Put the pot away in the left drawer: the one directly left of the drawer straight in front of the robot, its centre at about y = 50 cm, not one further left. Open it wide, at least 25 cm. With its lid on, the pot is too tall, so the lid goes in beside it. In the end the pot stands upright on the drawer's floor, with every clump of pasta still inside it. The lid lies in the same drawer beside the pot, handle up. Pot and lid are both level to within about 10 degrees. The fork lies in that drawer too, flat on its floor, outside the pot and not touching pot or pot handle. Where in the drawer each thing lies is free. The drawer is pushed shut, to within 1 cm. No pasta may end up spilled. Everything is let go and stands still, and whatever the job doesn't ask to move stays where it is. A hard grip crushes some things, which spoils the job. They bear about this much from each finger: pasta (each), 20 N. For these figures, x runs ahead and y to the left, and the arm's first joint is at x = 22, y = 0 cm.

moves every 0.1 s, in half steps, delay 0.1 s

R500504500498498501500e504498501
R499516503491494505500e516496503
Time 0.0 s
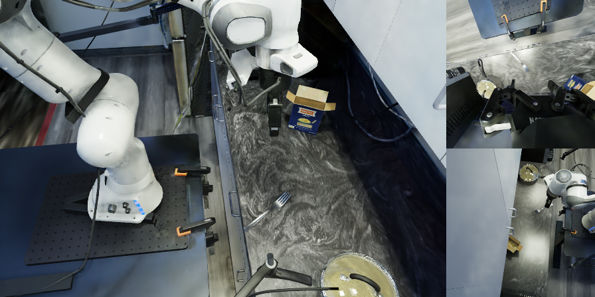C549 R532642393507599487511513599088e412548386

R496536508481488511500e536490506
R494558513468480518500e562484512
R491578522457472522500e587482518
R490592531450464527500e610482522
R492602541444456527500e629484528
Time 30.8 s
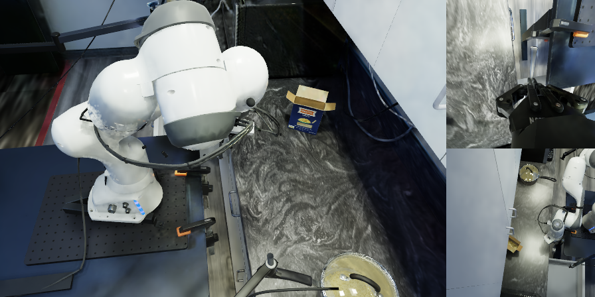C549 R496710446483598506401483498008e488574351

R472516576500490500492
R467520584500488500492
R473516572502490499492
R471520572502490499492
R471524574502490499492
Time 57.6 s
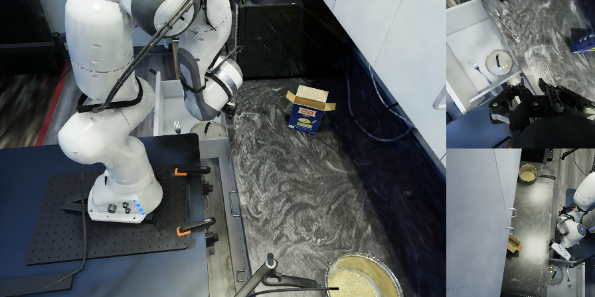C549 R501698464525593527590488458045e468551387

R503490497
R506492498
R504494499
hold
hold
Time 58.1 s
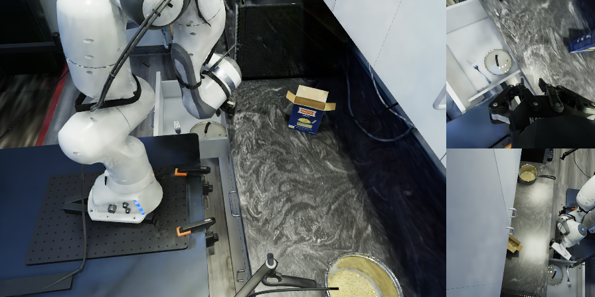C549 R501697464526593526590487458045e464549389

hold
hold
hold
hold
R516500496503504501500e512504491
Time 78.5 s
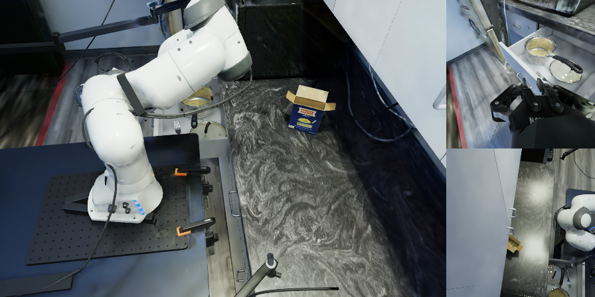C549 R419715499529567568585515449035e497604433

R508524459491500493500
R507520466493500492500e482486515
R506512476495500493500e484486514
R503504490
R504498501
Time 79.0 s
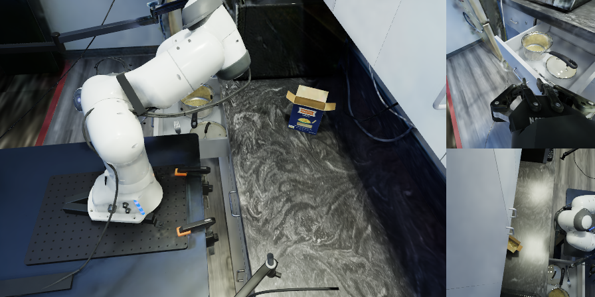C549 R419718494532569565585510448035e496604435

R506496504
R506496504
R503498501
hold
R496500499
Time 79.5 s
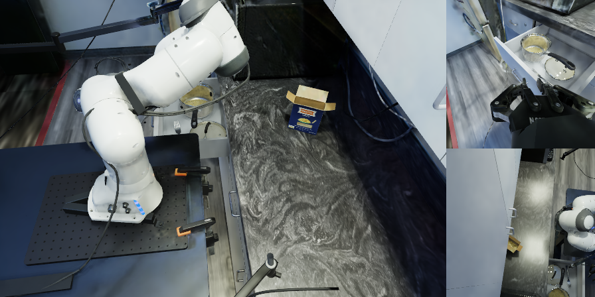C549 R420718494533568565585509448035e495603435

R496500499
R496500499
hold
hold
hold
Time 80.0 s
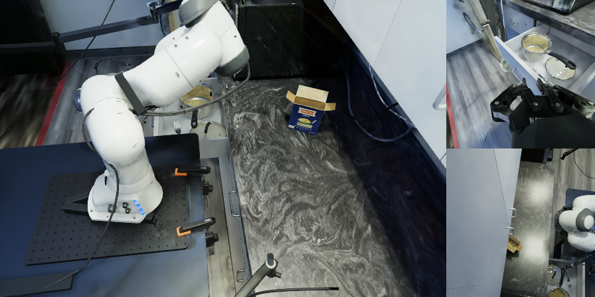C549 R420718494532569565585509448035e495602435

hold
hold
R494520494500512511464
R489540487499524520464
R482564481499534526467
R477586477498538530477
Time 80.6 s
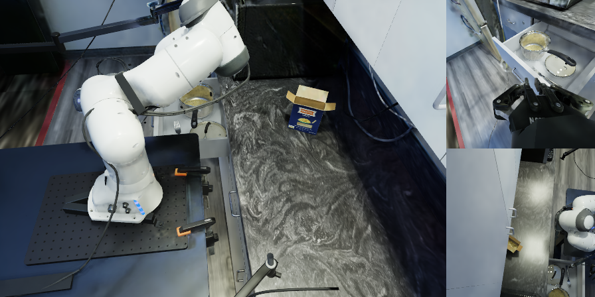C549 R420719493533570564581514443018e495604436

R480604480498536529486
R485614482498532524500e493606534
R489606487500526519500e490592531
R501584496502516512500
R508560505502508506500
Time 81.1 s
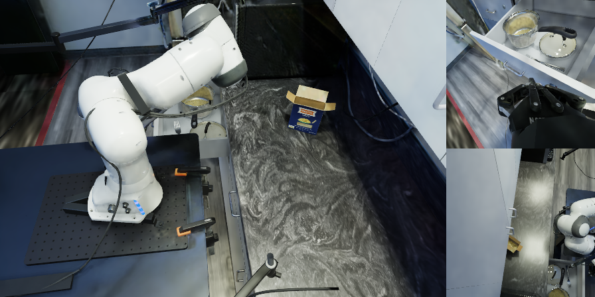C549 R420734489534576556564525428000e495613439

R516540509
R520530510e498500501
R522522507e498490501
R527516505502500499500
R536510506
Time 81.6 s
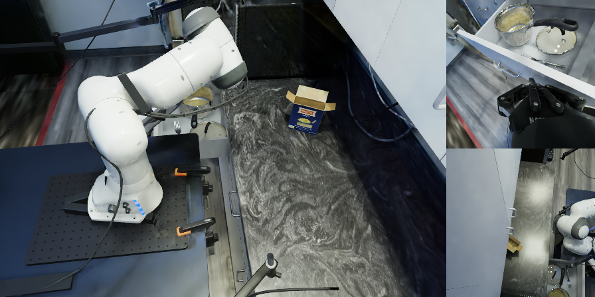C549 R424740489535576554561525425000e494615440

R543508506503500497500
R571508508502502495500e505464485
R598506513503506490500e511456477
R591506512503506490500
R605504513502508489500
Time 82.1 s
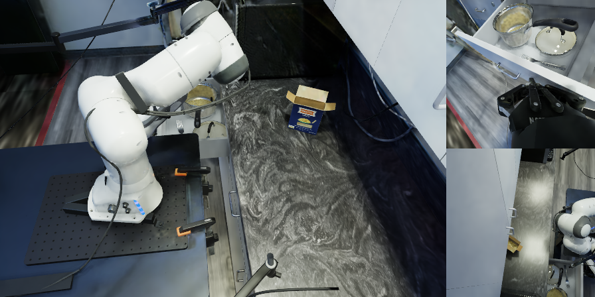C549 R430740490535576554560525424000e495610438

R611504513502508489500
R615504514502508489500e511462471
R591504512502504489500e504468482
R595504510502504489500
R598504512502506489500
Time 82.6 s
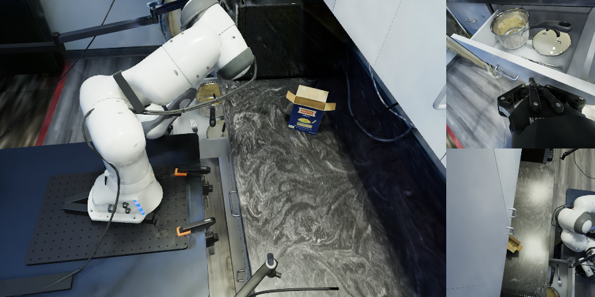C549 R446741492542575552557523421000e496604434

R604504511502506489500
R584504508501504491500
R593504509500504489500e505478483
R599504509500504489500e503478484
R608504510500504487500
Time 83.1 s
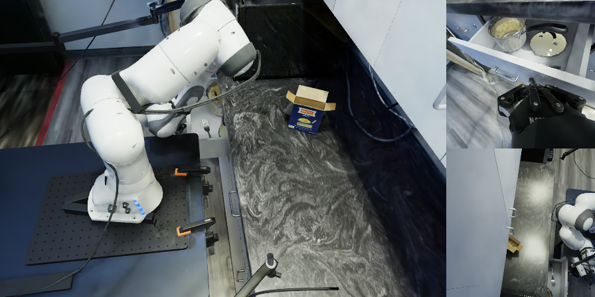C549 R459740494547573549553521418000e497600431

R588504509500504489500
R594504508500504489500
R599504509500506489500
R607506508500506487500
R587508505498502490500e505496490
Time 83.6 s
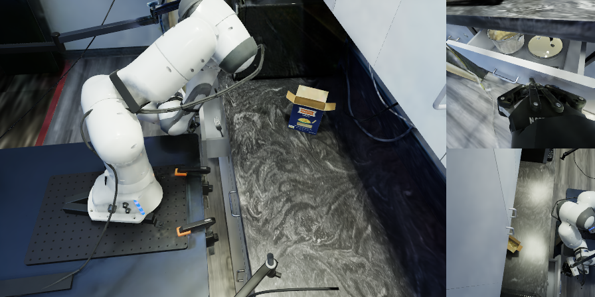C549 R473740496553571547550519415000e497596429

R592508507498502488500e505496490
R589508506498500488500
R587508505498500488500
R582508504496500489500
R566508502496498489500
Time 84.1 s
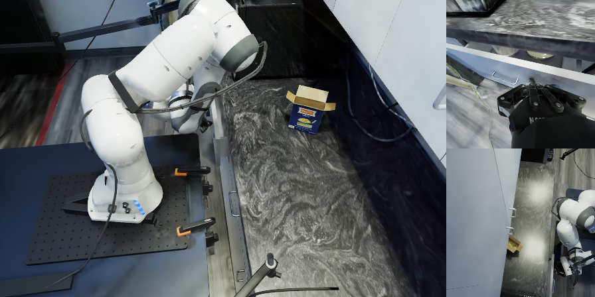C549 R487740498557569544546518413000e497594427

R559510500495498491500
R550512497495496491500
R543514495495496491500e501504502
R538514495495496491500e499504504
R534514494495496493500
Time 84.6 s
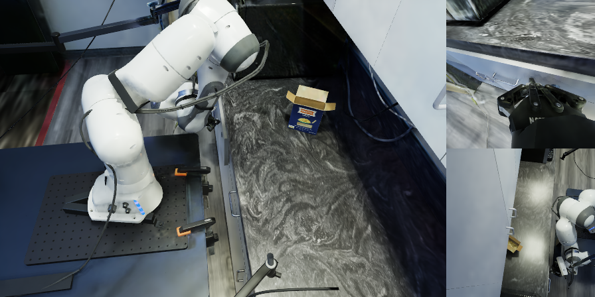C549 R494739499560567543544517412000e498594426

R534514494495496493500
R534514494495496491500
R536514493495496491500
R531514493495496491500
R527514492493494492500e494502513
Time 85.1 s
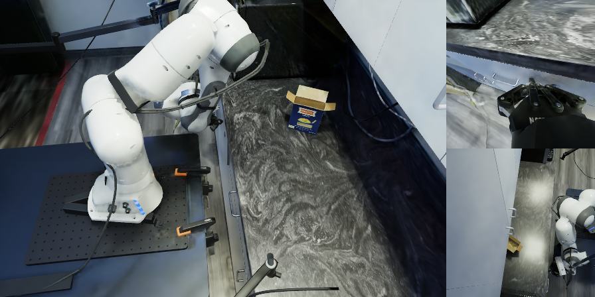C549 R498739500561567543543517411000e498593426

R523514492494494494500e494502513
R518514491494494494500
R516514492495494493500
R514514493495496493500
R514514491495496493500
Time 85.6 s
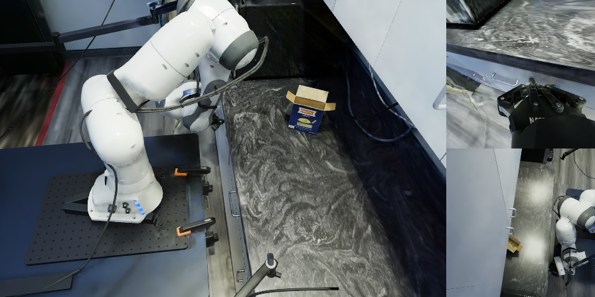C549 R499739500561567543544516412000e497592427

R510512492496498495500
R507510495
R507508495
R508506497
R508506497
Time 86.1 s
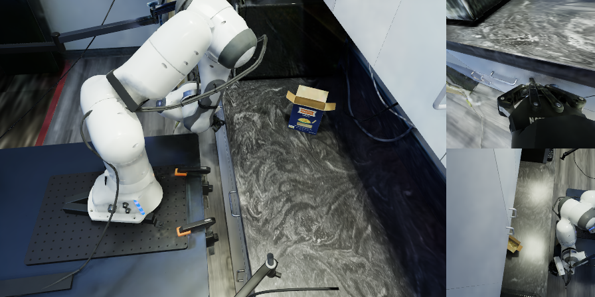C549 R500740499562566542546514412000e496593428

R508506497
R508506497
R508506497
R508506497
R508506497
R508506497
R508506497
R493490488
R480476480
R453444464500500500540
R427414450500500500540
R402386440501502502540
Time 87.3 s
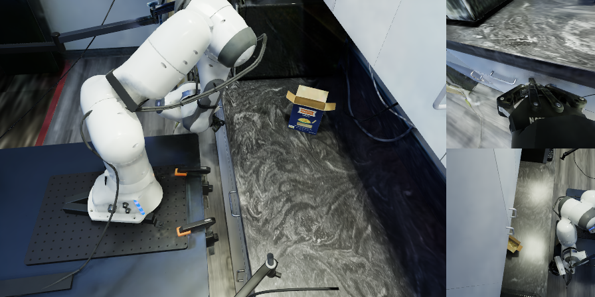C549 R499738498562566542547512412007e495590427

R393370432501502502540
R418396443503502501540
R449430453502502499540
R476462462502504499540
R484482472501504502540
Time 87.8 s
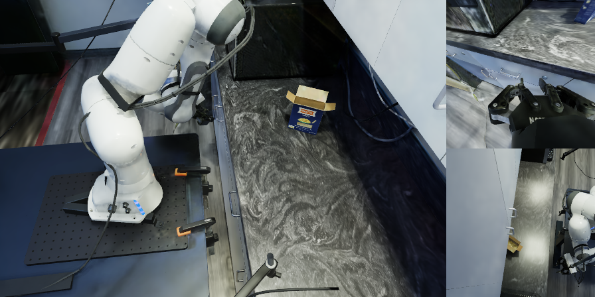C549 R486723492562566543548512413051e487576424

R482492479501504504532
R481494483501504504523
R483494487501504504514
R488494491501502502505
R495494498
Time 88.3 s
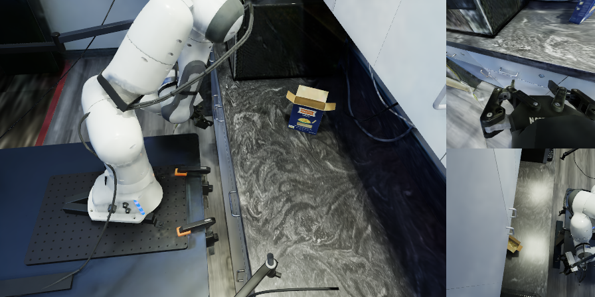C549 R485722489562566542546513412088e486574422

R500496500
hold
hold
hold
hold
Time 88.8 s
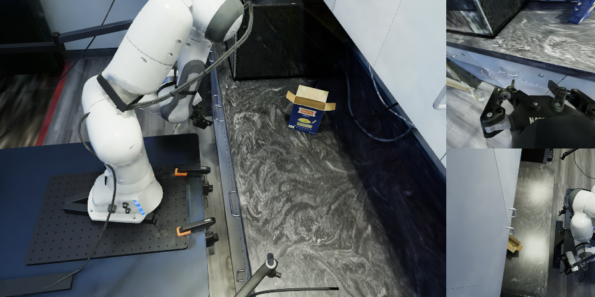C549 R484721489562566542546513412088e486574422

hold
hold
hold
hold
hold
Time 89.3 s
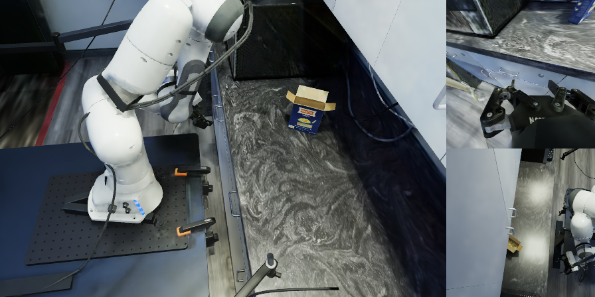C549 R484721489562566542546513412088e486573422

hold
hold
hold
hold
hold
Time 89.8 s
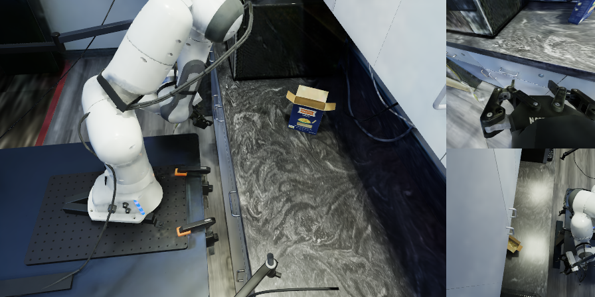C549 R484721489562566542546513412088e486573422

done
